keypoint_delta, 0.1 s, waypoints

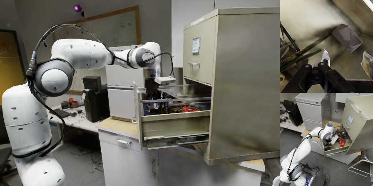R 51 280 777, -5 100 -7, -69 -9 -72, 62. Camera 590, -1 23 97, 100 5 0

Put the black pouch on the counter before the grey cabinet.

R500527500485504495488490482
